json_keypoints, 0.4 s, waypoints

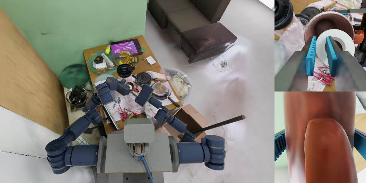R 505 26 319, 64 77 -1, -60 49 -64, 74. L 479 70 381, 50 -41 -76, -64 -77 0, 13. Camera -85 18 1288, 49 -3 -87, -2 -100 2
{"right": {"points": [428.6, -66.1, 319.9, 533.2, 3.4, 349.2, 476.8, 49.5, 289.3]}, "left": {"points": [419.4, 118.7, 473.2, 468.7, 56.8, 381.4, 489.8, 82.3, 381.5]}}

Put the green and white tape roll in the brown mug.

{"right": {"points": [429.9, -67.6, 320.0, 522.1, 12.0, 336.4, 490.9, 37.5, 302.0]}, "left": {"points": [429.7, 111.1, 457.2, 483.3, 54.3, 365.5, 496.1, 69.7, 365.6]}}
